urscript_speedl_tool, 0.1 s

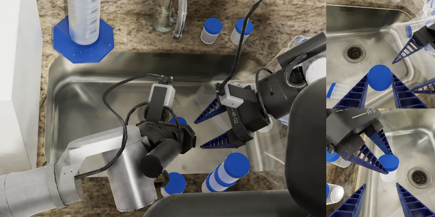R 218 763 330, -72 66 -21, -13 18 98, 63. L 166 766 341, 44 67 60, 90 -37 -25, 44. Camera 954, 15 88 44, 99 -17 0

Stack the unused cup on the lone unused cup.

speedl(in_tool([0.011, 0.004, -0.143, -0.01, 0.00, 0.07]), a=5) # right
rq_move(98) # right
speedl(in_tool([0.069, 0.045, -0.091, -0.52, 0.27, 2.05]), a=5) # left
rq_move(176) # left
